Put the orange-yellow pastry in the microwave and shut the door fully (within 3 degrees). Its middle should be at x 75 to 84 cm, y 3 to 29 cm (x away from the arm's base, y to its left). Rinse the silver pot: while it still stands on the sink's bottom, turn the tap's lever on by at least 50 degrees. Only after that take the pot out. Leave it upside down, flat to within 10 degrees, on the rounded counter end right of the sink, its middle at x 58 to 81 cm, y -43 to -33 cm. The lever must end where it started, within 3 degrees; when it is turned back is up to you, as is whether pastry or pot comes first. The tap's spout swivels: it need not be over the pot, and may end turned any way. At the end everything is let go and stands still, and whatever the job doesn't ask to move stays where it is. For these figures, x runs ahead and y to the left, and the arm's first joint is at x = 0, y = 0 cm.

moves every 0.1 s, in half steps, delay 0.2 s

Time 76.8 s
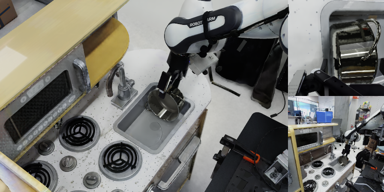C552 R520743438478593472444464425084e587615373

hold
hold
hold
hold
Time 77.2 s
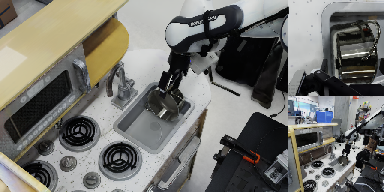C552 R520743438478593472443464426084e588615373

hold
R498500500500500500460
R498500500500500500460
R498502500500500500460
R498502500500500500460
R498502500500500500460
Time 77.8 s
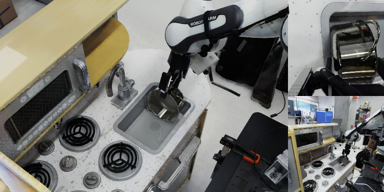C552 R520743438478593472443464426070e588615373

R498502502500500500460
R498502502500500500460
hold
hold
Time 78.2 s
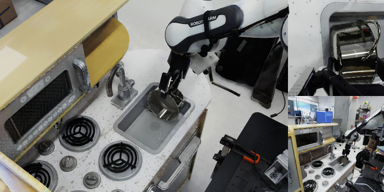C552 R520743438478593472443464426067e588615373

hold
hold
hold
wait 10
R496472496
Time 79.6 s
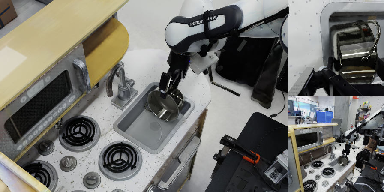C552 R520743438478593471443464426067e588615373

R493444491
R491416487
R491394481502498498490
R502386478509496493490
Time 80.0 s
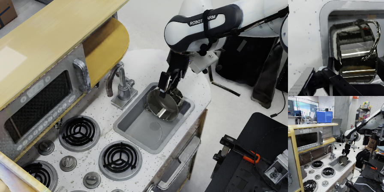C552 R519741439478593472443464426067e588613373

R514388477515494485490
R529400480528490474490
R539412487538486467490
R549424491549484459490
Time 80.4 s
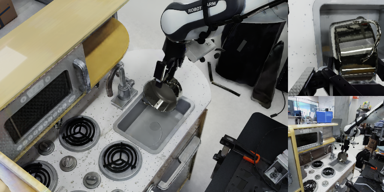C552 R516728440481595476444469423067e587603372

R553428494553484456490
R556436496557484456490
R558440500557484458490
R558454504559484462490
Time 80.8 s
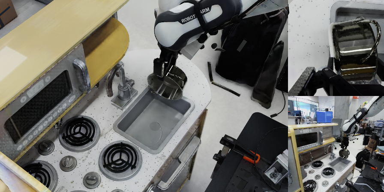C552 R518719442501600498447499415067e580589366

R558466508561484464490
R557486512560484470490
R553500514560484474490
R551518518560482478490
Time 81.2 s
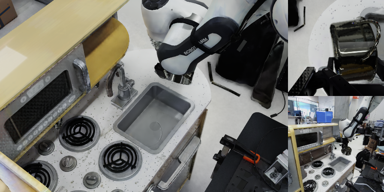C552 R524714447523591534460541418067e566581355

R546534523562482480490
R544552529561480482490
R540566533561480482490
R535572539561480482490
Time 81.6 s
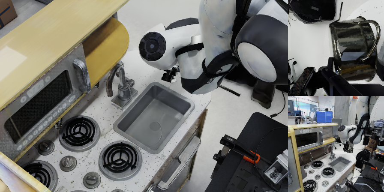C552 R530716451529571565474571434067e552587344

R529574546561478482490
R523576546551482486490
R521576542541486487490
R518576533525490492490
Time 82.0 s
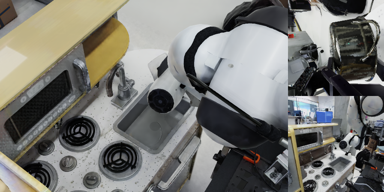C552 R533724454527549583485587454067e539603335

R518572525514494495490
R519554521506498496490e520552529
R521540517e522528534
R523524516
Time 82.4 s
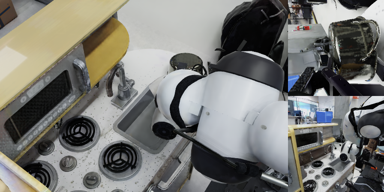C552 R533736457523535591491594466067e536621332

R525518510494504500490
R530520504494504500490
R532520500494504500490
R532520498494506500490
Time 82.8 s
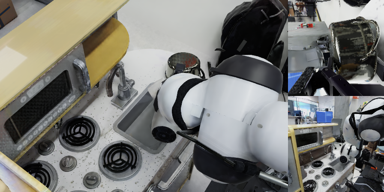C552 R532738459522532592492595469067e537624334

R534520496494506500490
R532520496494506500490
R532520494494506500490
R528520494494504500490
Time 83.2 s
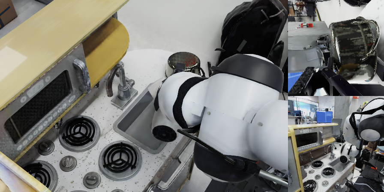C552 R532738460522532592492595469067e538624334

R527520492492504499490
R525520490492504499490
R525520490492504499490
R523520490492504499490
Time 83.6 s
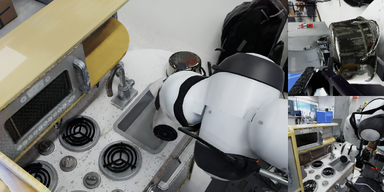C552 R533738460522532592492595469067e538624335

R521514491492504499490
R519510493492504499490
R514506497492504499490
R512502499492504499490
R508498501492504499514
R506494502494504500500e512472525
R502492500490504499517e514464527
R498496496484504501512
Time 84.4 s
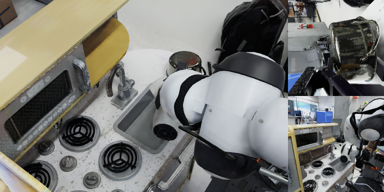C552 R533737461522532592491595469069e538624336

R497506484474502502500
R498508476468502504500
R498508472462500505500
R502504468460502505500
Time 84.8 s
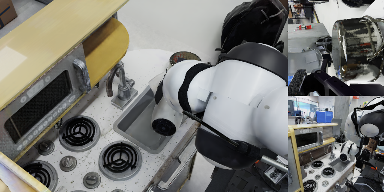C552 R532737462523536591489593466083e540621339

R503492458468502502500
R504478446476502500500
R501464434484502499500
R497454424488500497500
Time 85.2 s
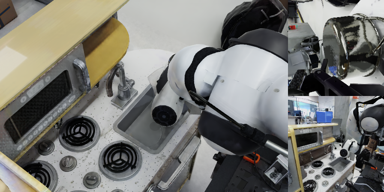C552 R530739460521549585486587454083e542616342

R498424420490500495500
R502398420490500495500
R507374424492502495500
R513358427494502496500
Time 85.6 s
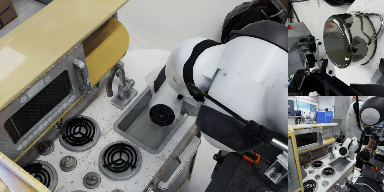C552 R527734453520552583485586451083e540608339

R522390439492504495500
R528426450492504495500
R533462462492502493500
R532482472494502494500
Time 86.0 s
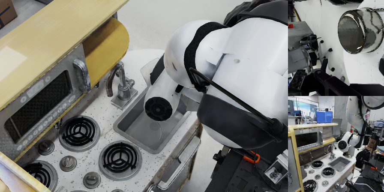C552 R524719447519552583485586451083e539595333

R528488478494502494500
R521488479496500494500
R515486483496500496500
R511486489
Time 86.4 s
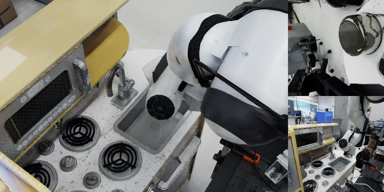C552 R527717445521553582485585449083e540591331

R505490492
R502494498
hold
R500504502
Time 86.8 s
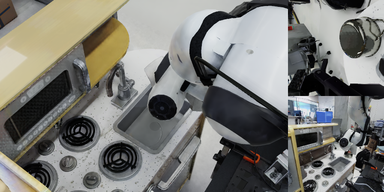C552 R528715443522553582487585449083e540588330

R498506502
R498506502
R498506504
R498506504
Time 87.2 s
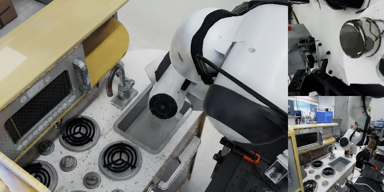C552 R528714443522554582487584448083e540588330

R498506504
R498506504
R498504504
R498504504
R498504504
R498504504
R500504504
R500504504
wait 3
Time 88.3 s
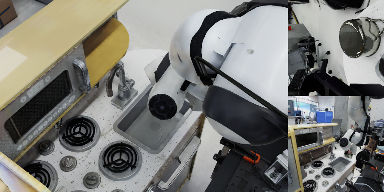C552 R528715443521554582487584448083e540588330

hold
hold
hold
hold
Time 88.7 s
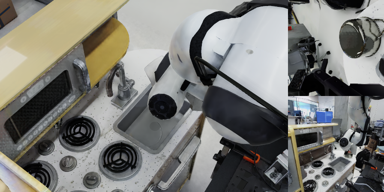C552 R528715443522554582486584448083e540588330

hold
hold
hold
hold
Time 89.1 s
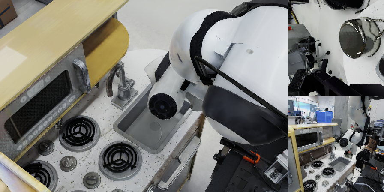C552 R528715443522554582486584448083e540588330

hold
hold
hold
hold
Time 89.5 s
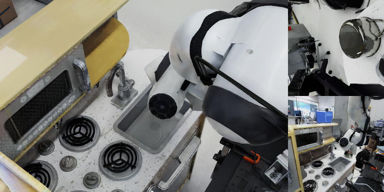C552 R528715443522554582486584448083e540588330

hold
hold
hold
hold
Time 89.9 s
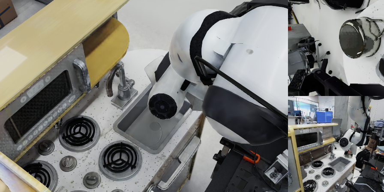C552 R528715443522554582486584448083e540588330

done
